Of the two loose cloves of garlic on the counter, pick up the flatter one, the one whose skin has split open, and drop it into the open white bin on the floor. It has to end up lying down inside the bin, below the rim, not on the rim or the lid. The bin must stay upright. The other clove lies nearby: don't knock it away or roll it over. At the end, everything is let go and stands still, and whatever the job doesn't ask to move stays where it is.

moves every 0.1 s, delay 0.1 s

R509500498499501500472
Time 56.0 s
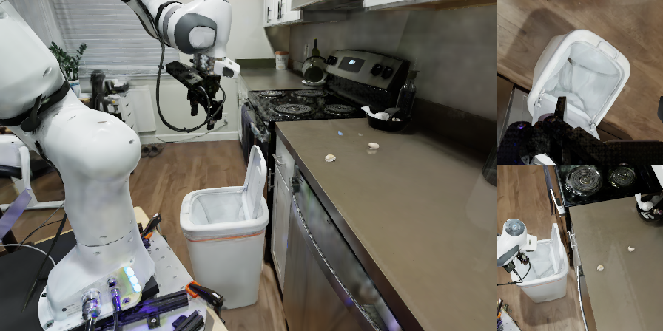C527 R462566451477596516435473571088e417460344

R519500497499503499472
R539500494497506498476
R556500490496508497485
R574501488495511496495
R584502487493513496500
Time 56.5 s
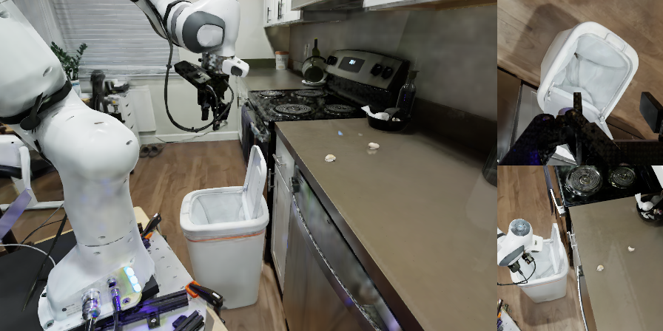C527 R472566449480597516438475574060e419460347

R590504486493514496500
R592506487492515496500
R592508488492515496500
R592509488492515496500
R593511489492515496500
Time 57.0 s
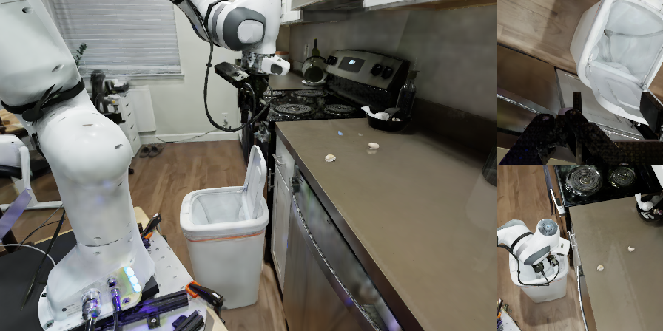C527 R503566443488599512451483585060e430459357

R593512489492515495500
R594515489492515495500
R594518489492515495500
R587520491493514495500
R581521492494513496500
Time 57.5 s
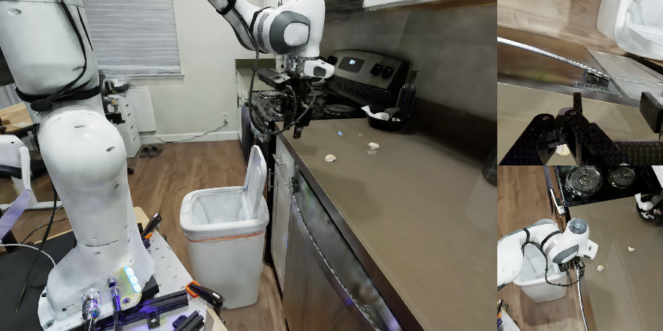C527 R536570438495600506466493594060e446462369

R568520494495510496500
R558518495496508497500
R543513496497505497500
R532510497498503498500
R521505498498502498500
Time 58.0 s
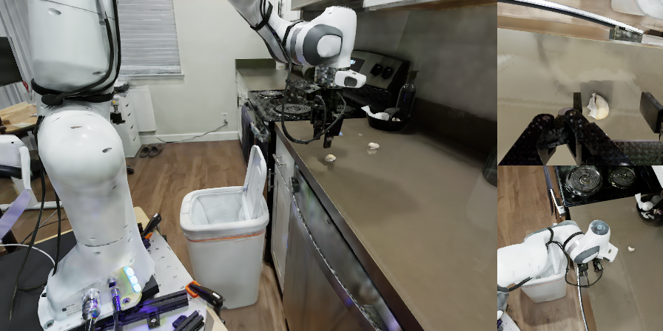C527 R557577436498600502476498597060e460469377

R513502498
R508500497
R505499496
R503499496
R502500496
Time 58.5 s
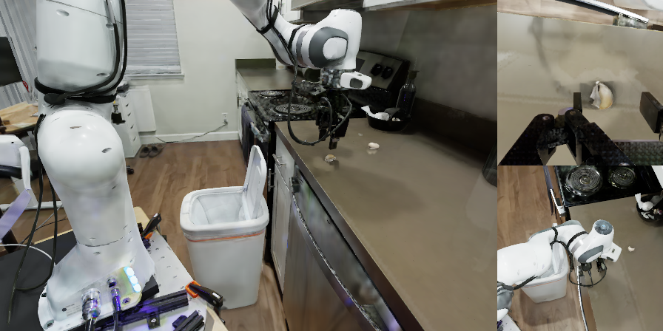C527 R560578436499600501476499597060e463470378

R501500497
hold
hold
hold
hold
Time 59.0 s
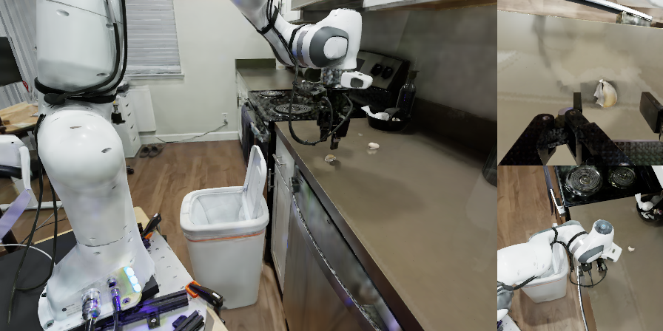C527 R561578436500600500477500597060e463470378

hold
R500503500
R500506500
R501509500
R502511500
R503512501
R503512501
R503511502
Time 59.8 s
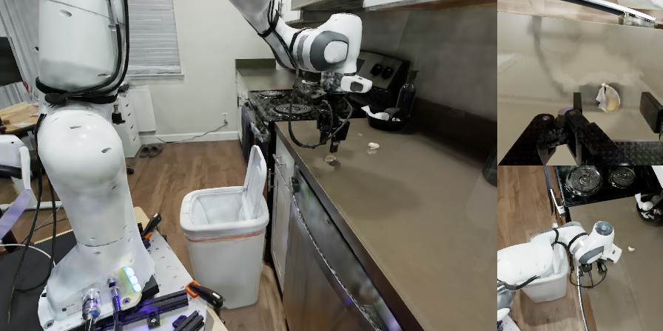C527 R561581435499600499477500597060e464471379

R503511502
R503510501
R503510502
R504510502
R503509503
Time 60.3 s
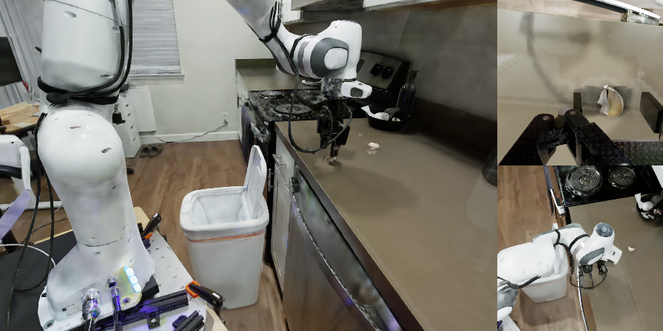C527 R562584435499600499477501597060e466472380

R504509503
R504510503
R504508503
R504508504
R504508504
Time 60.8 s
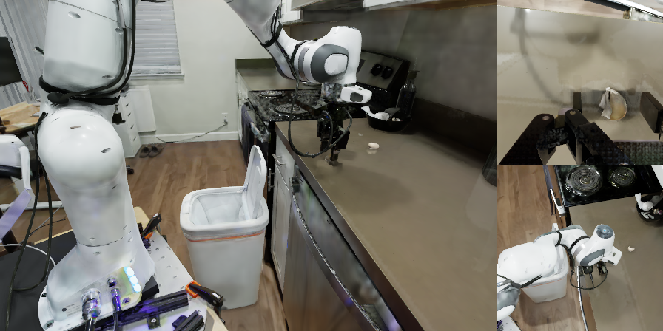C527 R562587435499600499478501597060e467473381

R505508505
R505509505
R505510506
R506510506
R506510506
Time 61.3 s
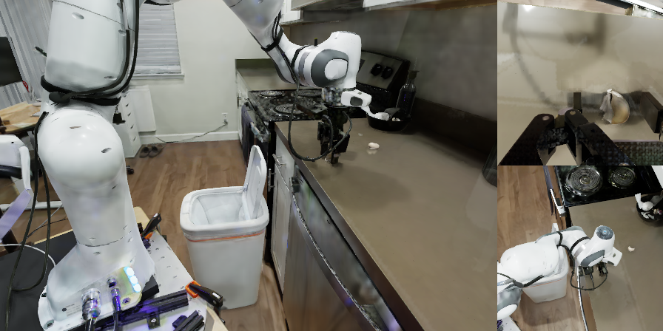C527 R563590436500600499477501597060e468474382

R506510506
R505511506
R505514506
R505516506
R500500500500500500500
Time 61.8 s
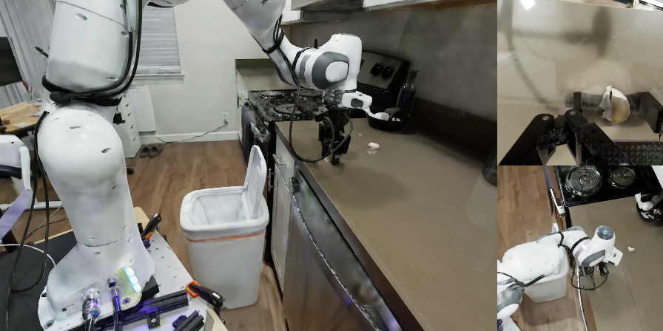C527 R564591436500600499477501597061e469475382

R500500500
hold
hold
R500498500500500500490
R499497500500500500490
R499497500500500500460
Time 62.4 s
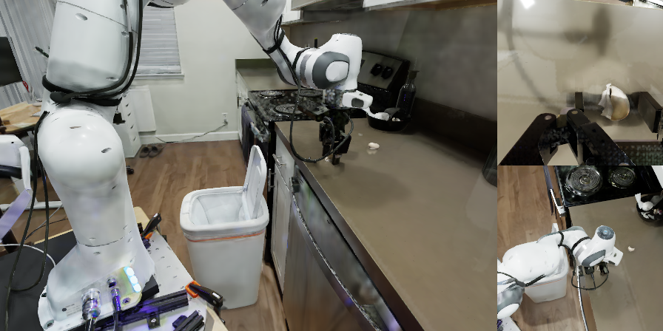C527 R565591437501600499477501597054e469475383

R498499499500500501460
R497499499500500501460
R496500498499500501462
R496501498499500501471
R495502497499500501481
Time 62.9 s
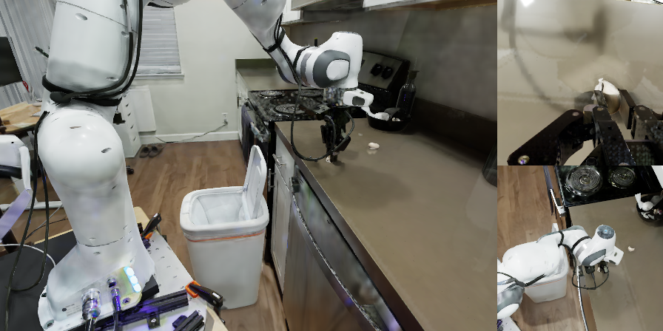C527 R565590437501600500478501597018e469475382

R495502498499500501484
R495502498499500501484
R495502498499500501484
R495502498
R495502498
R495502498
R495502498
R496492498
R496483498
R496469498
R499455501
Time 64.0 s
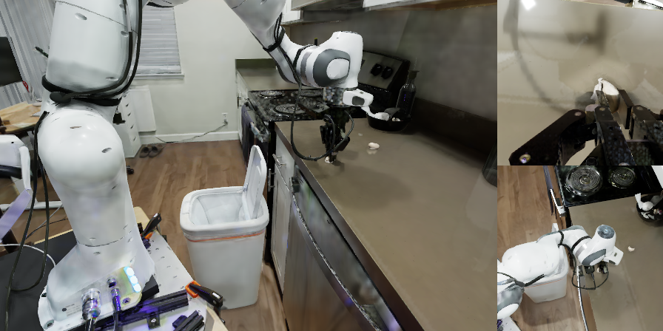C527 R564589436500600498478502597017e469475382

R501451502
R501453503
R501467502
R501480503
R502490503
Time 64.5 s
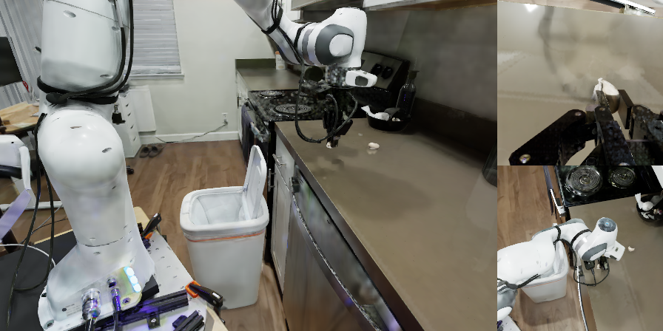C527 R564577436499600498478502597017e465472380

R502494503
R503494503
R503494503
R503494503
R502495503
R501496502
R500498501
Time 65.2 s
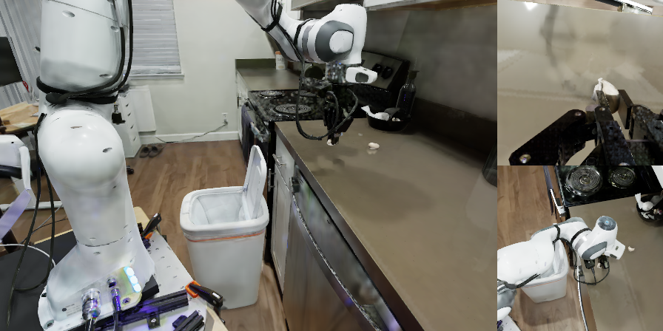C527 R564575436500600499478502597017e465472380

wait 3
R490499504
R481499509
R463499519
R446500526
R428503534
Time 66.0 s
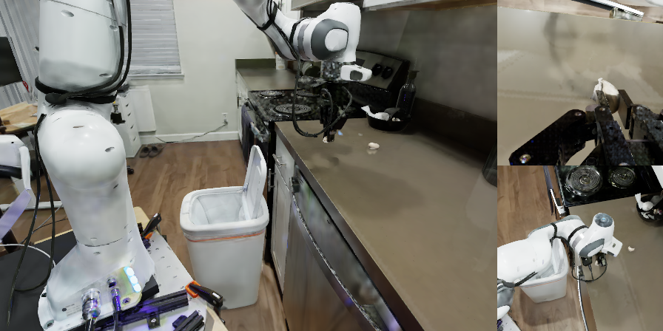C527 R560574440500600498478502597016e462471380

R417505539
R412510541
R413514542503500498490
R415521540503500498490
R418526539503500498490
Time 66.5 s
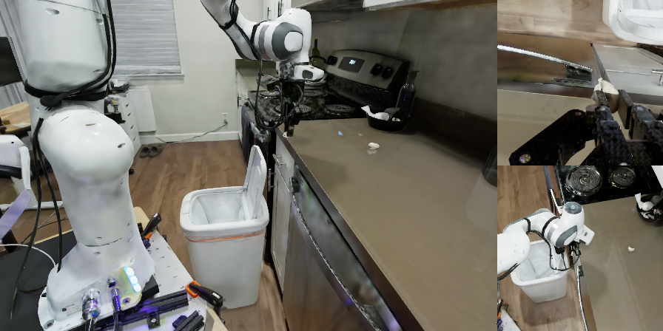C527 R530576457498600497477503597016e452466380

R421533538503500498490
R423539538503500498490
R427546538503500498490
R431552537503501499490
R437561537503501499490
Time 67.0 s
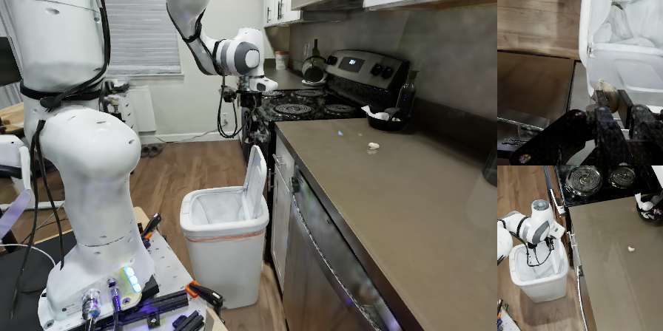C527 R499588472499600498477502597016e446466383

R441569537
R447578535
R451583534
R458589531
R464593529
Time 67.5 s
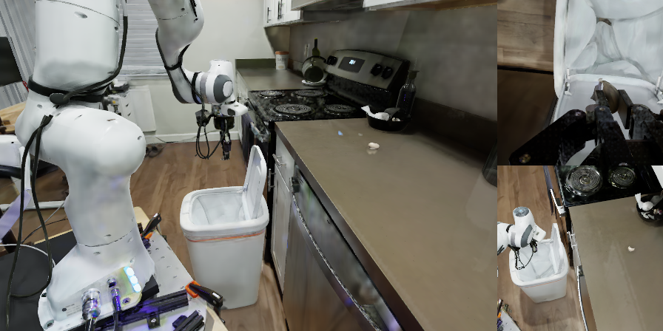C527 R476612482500600498477502597016e447473396

R472597527
R480600526
R488596523
R493591520
R498577517
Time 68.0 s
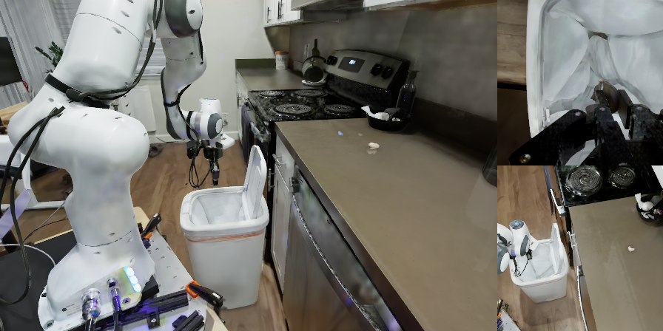C527 R464645487499600498477502597016e449490416

R501565515503501500490
R503548514503501500490
R503537512503501500490
R503523510503501500529
R502514509503501499529
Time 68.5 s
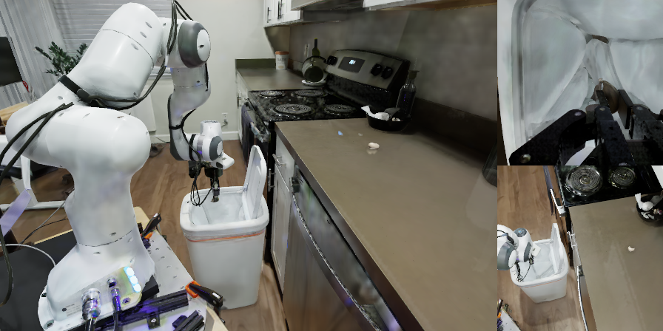C527 R463664489499600498477502597017e450505425

R502508507503500499528
R501506506503500500519
R501506505502501500510
R501506504
R501506503
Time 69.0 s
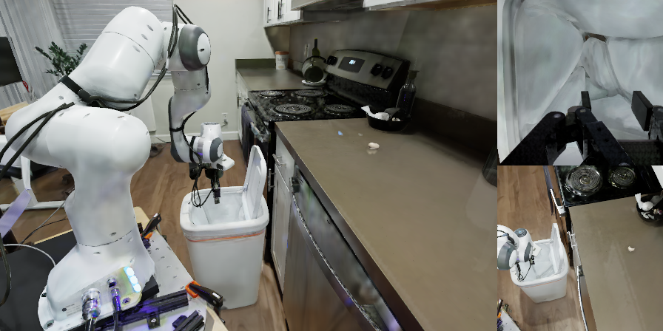C527 R463666491500600499477501597046e450508426

R501505502
R500503501
hold
hold
hold
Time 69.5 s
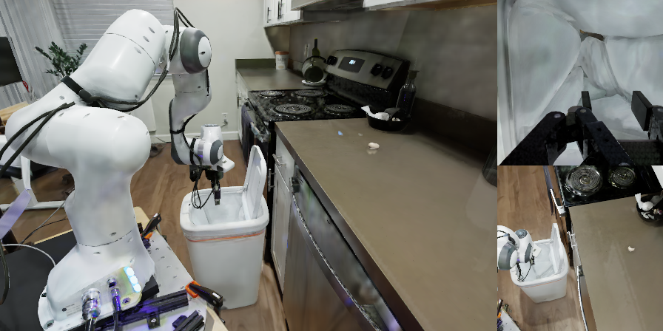C527 R463667492500600500477500597045e450509427

hold
R500491499500500500540
R500484499500500500540
R500464498500500500539
R499445497500500500531
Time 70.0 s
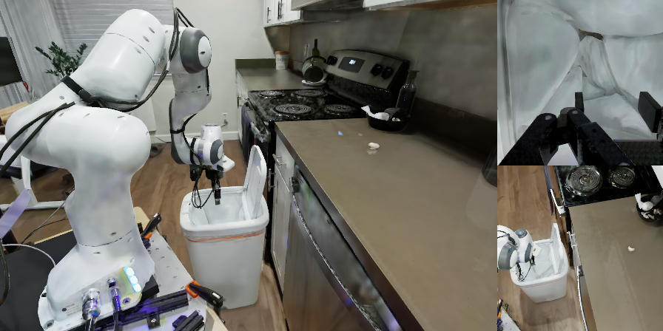C527 R464666493500600501478499597062e450508426

R498428493499500501522
R496417487497500501513
R494419483497500502500
R492425481497499502500
R491444480497499503500
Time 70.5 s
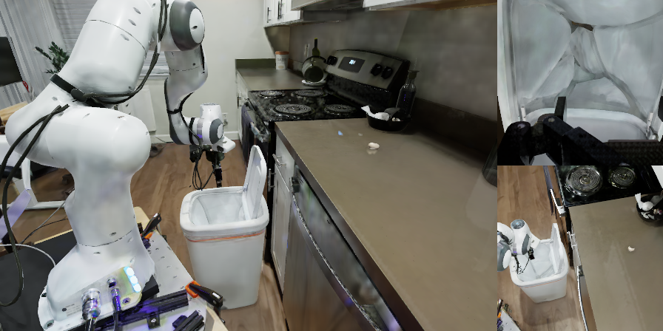C527 R466645497502600503479497598088e448495419

R491460479496498503500
R492477481496498503500
R493487483497498503500
R493493485497498503500
R493495487497498503500
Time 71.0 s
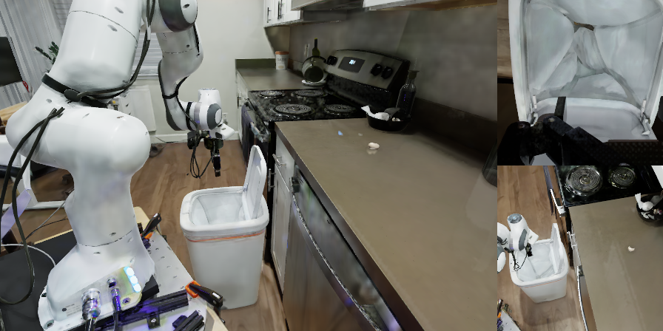C527 R465633495502600502479498598088e446486413

R493494488498498502500
R493493489498498502500
R494493490498498502500
R496494493
R499495496
